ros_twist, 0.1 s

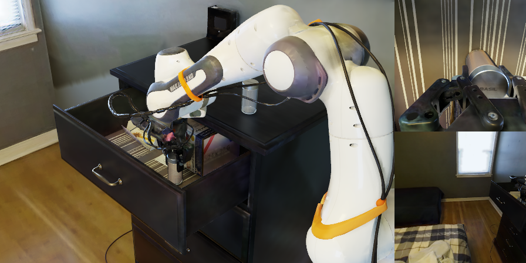R 605 -43 -132, 0 0 -100, 100 1 0, 45. Camera -290 695 678, 63 -58 -52, -68 -74 0

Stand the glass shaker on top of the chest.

twist: {linear: {x: 0.000, y: -0.001, z: 0.015}, angular: {x: 0.00, y: 0.00, z: 0.00}}
gripper: {position: 0.004}
